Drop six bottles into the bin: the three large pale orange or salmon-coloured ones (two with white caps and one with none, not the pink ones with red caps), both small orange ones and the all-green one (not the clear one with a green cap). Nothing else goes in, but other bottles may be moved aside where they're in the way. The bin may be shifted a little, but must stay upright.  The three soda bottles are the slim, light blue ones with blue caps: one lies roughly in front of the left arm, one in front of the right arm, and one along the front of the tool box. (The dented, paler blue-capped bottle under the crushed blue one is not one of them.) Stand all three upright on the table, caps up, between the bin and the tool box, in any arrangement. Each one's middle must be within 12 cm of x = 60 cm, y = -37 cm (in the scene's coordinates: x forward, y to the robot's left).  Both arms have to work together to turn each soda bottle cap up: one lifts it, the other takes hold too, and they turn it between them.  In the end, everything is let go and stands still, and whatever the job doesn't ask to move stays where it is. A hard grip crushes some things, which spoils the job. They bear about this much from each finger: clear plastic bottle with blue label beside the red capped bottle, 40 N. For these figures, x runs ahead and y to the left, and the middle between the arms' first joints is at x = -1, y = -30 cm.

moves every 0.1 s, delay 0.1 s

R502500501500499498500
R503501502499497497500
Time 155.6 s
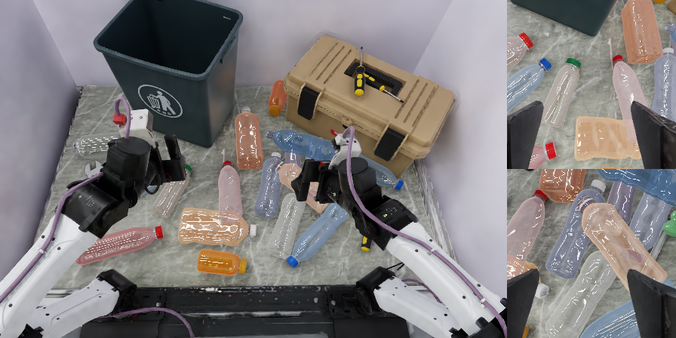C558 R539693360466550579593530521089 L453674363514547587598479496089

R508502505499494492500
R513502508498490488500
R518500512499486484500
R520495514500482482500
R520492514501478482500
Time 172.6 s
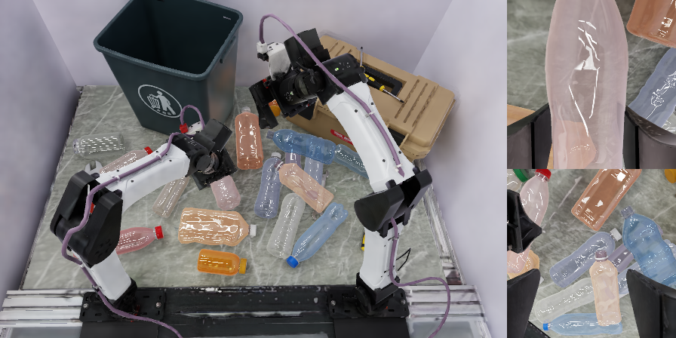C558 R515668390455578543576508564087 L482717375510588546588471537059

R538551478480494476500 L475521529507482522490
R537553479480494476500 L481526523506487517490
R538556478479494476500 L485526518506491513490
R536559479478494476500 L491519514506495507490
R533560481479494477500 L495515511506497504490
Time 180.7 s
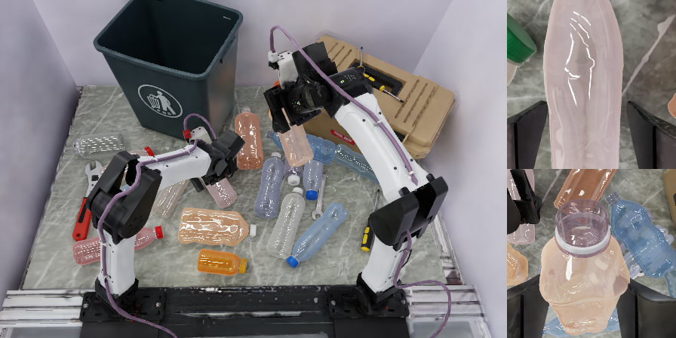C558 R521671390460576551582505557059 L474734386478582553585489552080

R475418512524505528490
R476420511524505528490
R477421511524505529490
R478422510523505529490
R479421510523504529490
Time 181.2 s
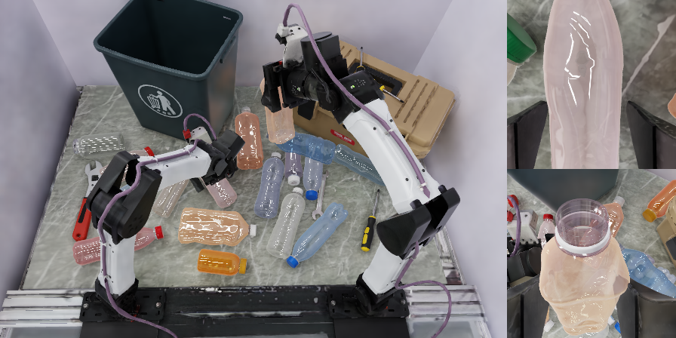C558 R514654396449553568584513553059 L474734386478582553585489552080

R479420511524504530490
R480420511524504530490
R481419510525504530490
R487428505521503525490
R488427505521503525490
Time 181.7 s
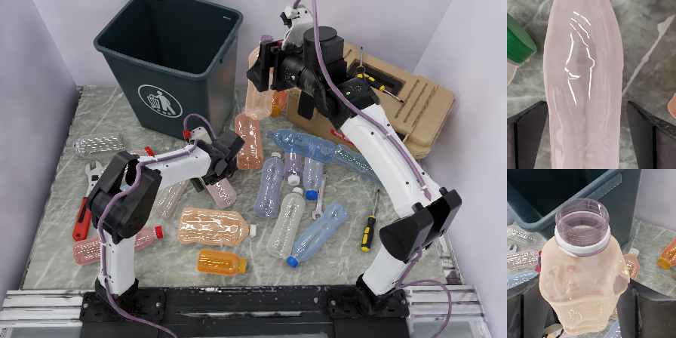C558 R505640403442525578581524553059 L474734386478582553585489552080

R488427505521503526490
R484425508522503529490
R480428511523502531490
R476436517522502531490
R473446521520501531490
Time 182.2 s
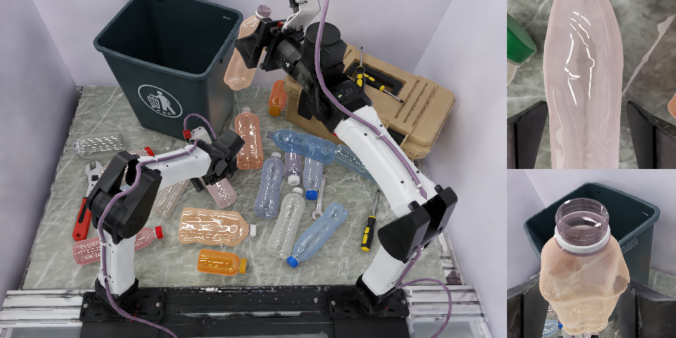C558 R499623407442494581576532557059 L474734386478582553585489552080

R470455522518500529490
R470456520519500529490
R472452516520499529490
R474449512520499529490
R473458511518498527490
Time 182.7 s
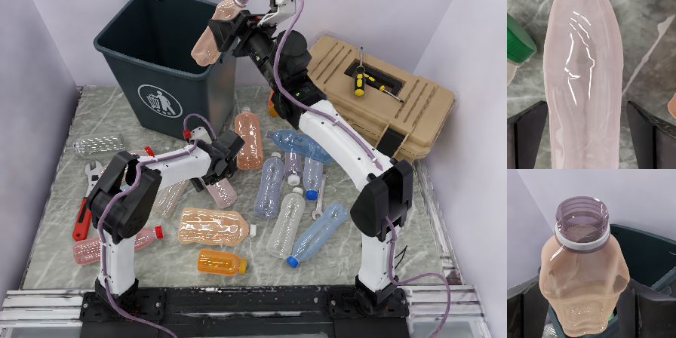C558 R484622420447470579568541561059 L474734386478582553585489552080

R476462509517498525490
R488462502514498521490
R493463498513498519490
R496461495513498518490
R496458494513498518490
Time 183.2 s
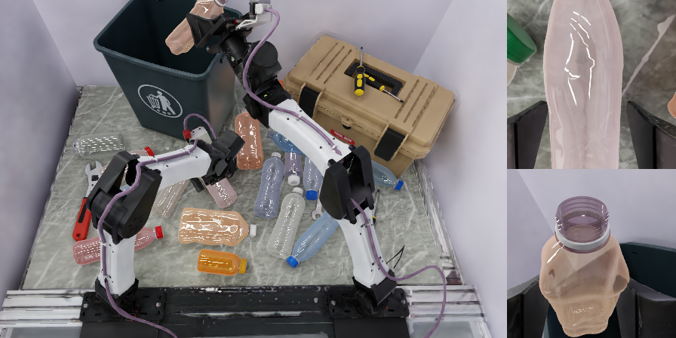C558 R473625429452455575560546566059 L474734386478582553585489552080

R495465493511498515490
R495474493509498513490
R497476493508498512490
R499474492508498511490
R500474492507498511490
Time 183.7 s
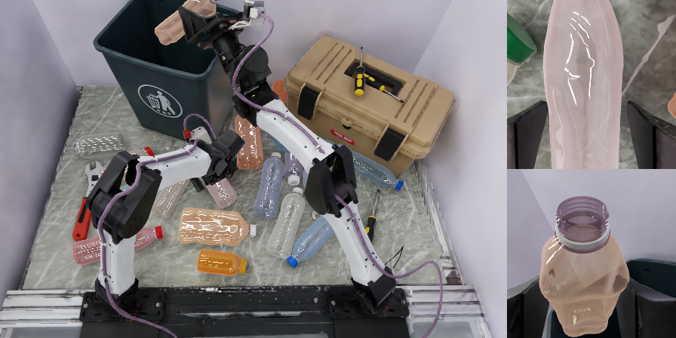C558 R469624431456445571555546570059 L474734386478582553585489552080

R502473491507498510490
R502474490507498510490
R501476489506498510490
R502475488506498509490
R503475488505498508490
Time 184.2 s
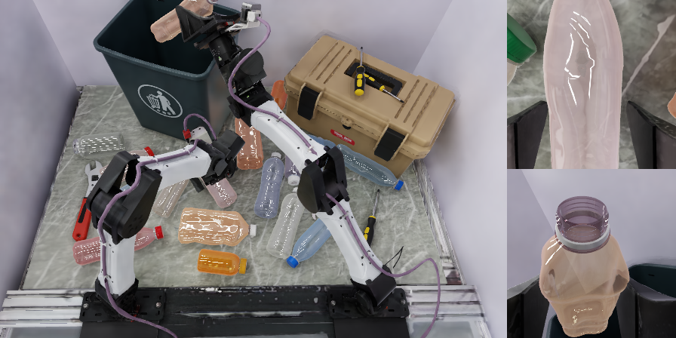C558 R467624433458441569552546571059 L474734386478582553585489552080

R505473487505498507490
R507472487505498507490
R507472487505498507490
R507472487505499507490
R507473488505499506490
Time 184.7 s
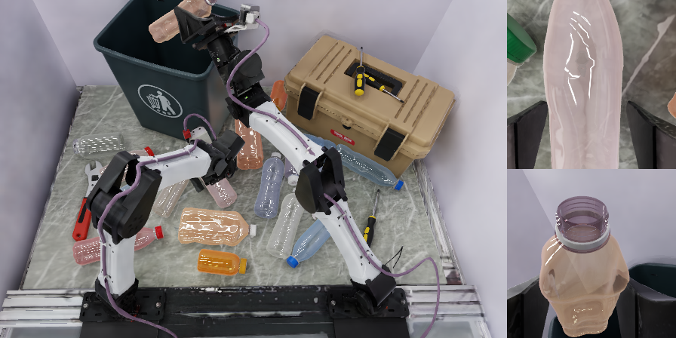C558 R466624433459440568551547572059 L474734386478582553585489552080

R505478490504499504490
R503488494502499502490
R501496498
hold
hold
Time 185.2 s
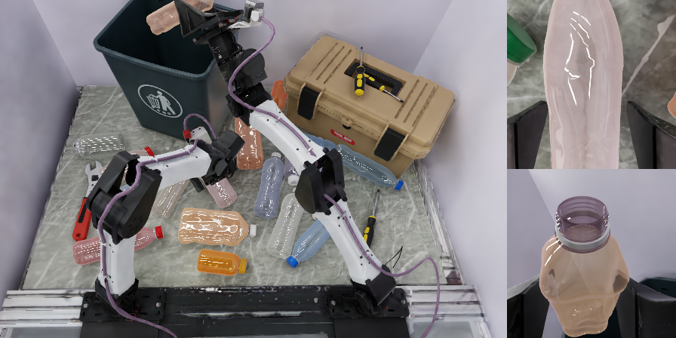C558 R468618430461435565548546574059 L474734386478582553585489552080

R500500500499500500530
R500500500499500500530
R500500500499500499528 L499497500
L499494500
R501500500498501498500 L499488500
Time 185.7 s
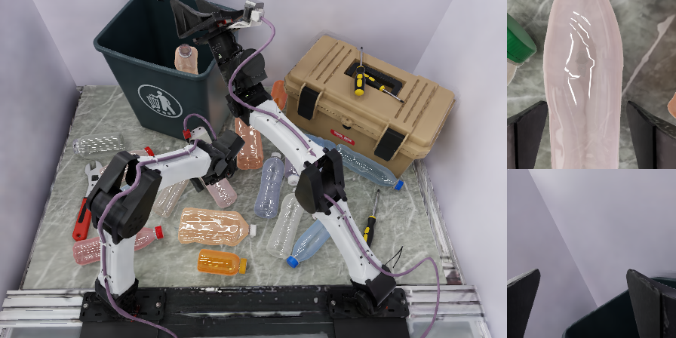C558 R468618430461435566548547574088 L474734386478582553585489552080

R502500500497501497500 L499483500
R506502499493502493500 L498476499
R510499496490502491500 L497471498
R518500491486504488500 L498468492501501501500
R525498488485505486500 L498466485503503501500
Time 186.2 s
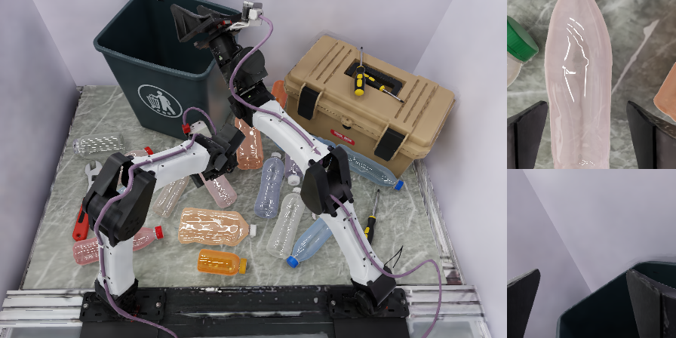C558 R468622430457445571552550570088 L475728387479582554585488552080

R530507486482506484500 L501470473506508503500
R531516487481506482500 L503474465509513504500
R530532488479507480500 L503484461508518508500
R529543490478507479500 L505489466507521511500
R530551492478507478500 L507492476506523512500
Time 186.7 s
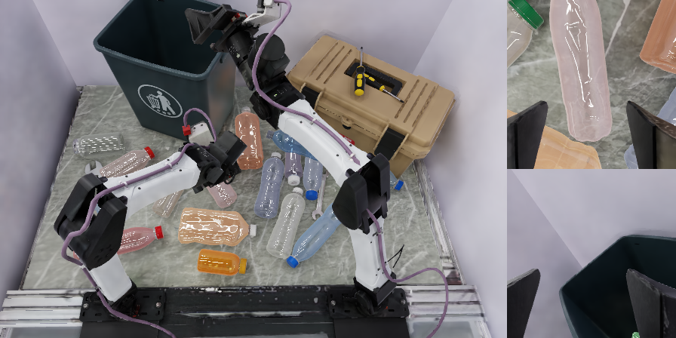C558 R477619421453464581560554559088 L478716377487578561590483541080

R531553491478507478500 L508494479504524513500
R532552490479507479500 L507495480503525514500
R535550490480507480500 L508495481502525514500
R535549489481507480500 L509497481501526515500
R535550489482506480500 L509499481500526515500
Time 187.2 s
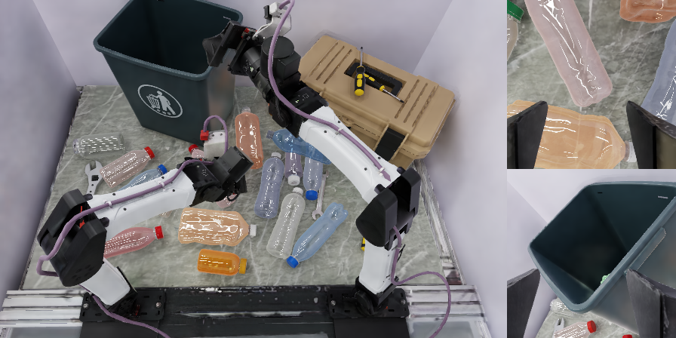C558 R487634413453499588575552540088 L484710366500574567599492508080

R533553490482506480500 L510501480499526515500
R531555490482506480500 L511501479498527515500
R528557492483506480500 L511500478497527515470
R525559492483506480500 L511500478497527515470
R522559492484506480500 L512497480498527514478
